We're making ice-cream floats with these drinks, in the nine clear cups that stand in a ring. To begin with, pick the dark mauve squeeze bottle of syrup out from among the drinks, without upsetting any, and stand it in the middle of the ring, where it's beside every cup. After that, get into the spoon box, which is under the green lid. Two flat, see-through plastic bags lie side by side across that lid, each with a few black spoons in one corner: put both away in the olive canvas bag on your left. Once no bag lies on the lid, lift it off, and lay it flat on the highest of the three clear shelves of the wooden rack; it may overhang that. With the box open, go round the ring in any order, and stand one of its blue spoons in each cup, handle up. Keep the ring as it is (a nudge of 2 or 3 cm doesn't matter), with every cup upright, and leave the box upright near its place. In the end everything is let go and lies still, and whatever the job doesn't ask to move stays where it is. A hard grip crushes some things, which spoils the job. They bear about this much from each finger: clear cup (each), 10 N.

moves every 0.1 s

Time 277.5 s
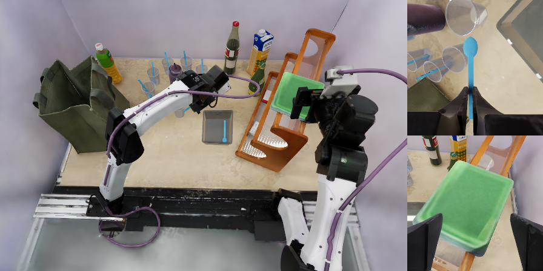C563 R579631349506523597600491496091 L488684380495585552556545431005

L453490509492518530500
L454490508492518530500
L456490508491518530500
L459492508490518530500
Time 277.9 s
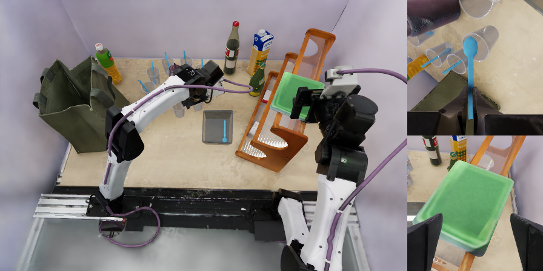C563 R579631349506523597600491496091 L479681384485585550533552421005

L462493508490518530500
L465496506489518530500
L467498505488517530500
L471501504487517529500
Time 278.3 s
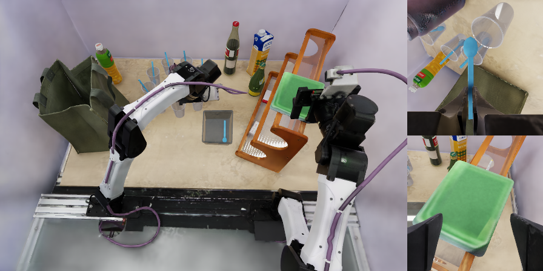C563 R579631349506523597600491496091 L473680386475584548509551415005

L474504504487516528500
L478511503487514526500
L483516502487512523500
L488523503489508519500
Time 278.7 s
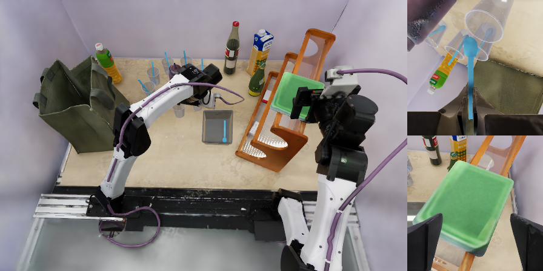C563 R579631349506523597600491496091 L471684388465583544488543411005

L492528503490505515500
L494529503491503512500
L495525503493502509500
L496520503494502508500
